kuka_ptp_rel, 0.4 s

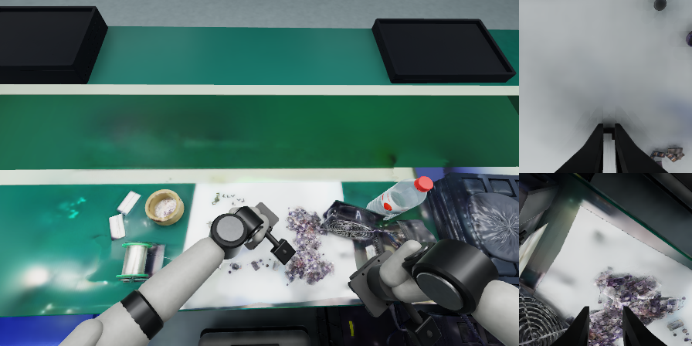R joints -72 53 -80 -96 -94 -66 -6, 378 -222 122, 0 0 -100, -55 83 0, 22. L joints -51 7 -65 -59 -35 -2 -70, 508 -2 11, 1 0 -100, -70 71 -1, 7. Camera 377 3 666, 43 -3 -90, -2 -100 2

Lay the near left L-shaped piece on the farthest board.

R: GRIP(22.9)
L: PTP_REL {A1 -1.56, A2 2.05, A3 -0.92, A4 -3.61, A5 2.04, A6 1.31, A7 -1.01}
L: GRIP(1.8)
